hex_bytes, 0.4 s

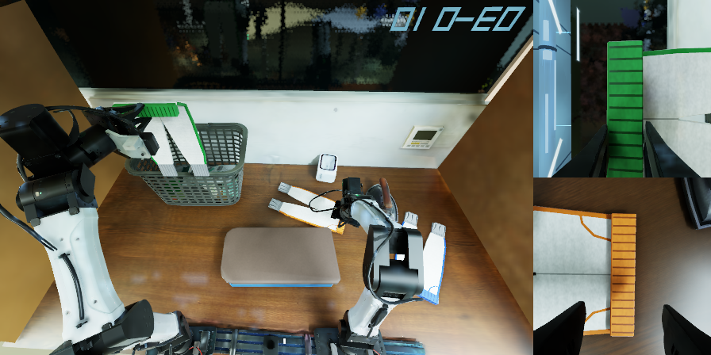R 299 791 463, 18 92 36, 90 -1 -44, 61. L -279 282 430, 46 1 89, 1 100 -2, 27. Camera 862, -1 76 65, 100 2 0

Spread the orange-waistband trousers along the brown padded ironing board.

8008008008008008006F878980783080C7FE81AFFF
